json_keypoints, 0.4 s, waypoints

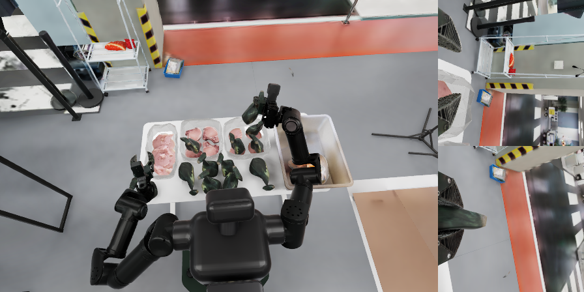R 676 -222 426, 86 -1 -51, -9 -99 -14, 24. L 455 422 282, 93 25 -27, 26 -97 -1, 57. Camera -132 31 1374, 49 -2 -87, -5 -100 -1
{"right": {"points": [572.1, -221.2, 487.1, 677.5, -200.4, 429.3, 673.6, -243.8, 423.3]}, "left": {"points": [342.9, 392.0, 314.4, 464.5, 385.0, 282.1, 444.7, 459.2, 282.6]}}

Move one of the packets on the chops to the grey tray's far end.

{"right": {"points": [550.7, -363.0, 482.0, 655.9, -365.8, 423.6, 651.9, -385.2, 420.7]}, "left": {"points": [342.9, 392.2, 314.6, 464.6, 384.3, 282.2, 444.6, 459.8, 282.6]}}
